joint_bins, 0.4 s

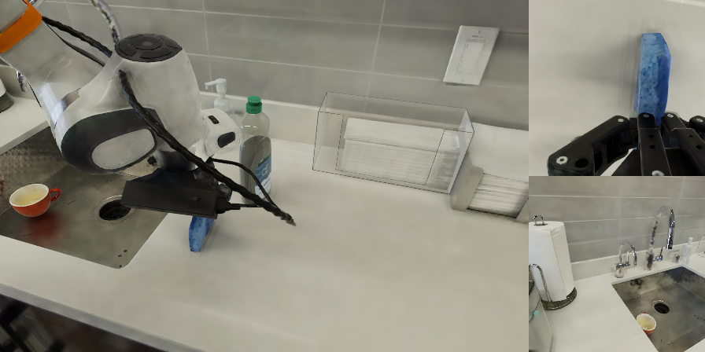R joints -62 29 25 -127 -3 164 -46, 493 -328 44, 24 3 -97, -12 99 0, 4. Camera 72 -582 494, 76 24 -60, 30 -95 -1

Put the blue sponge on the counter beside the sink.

128 127 128 127 129 128 127 159
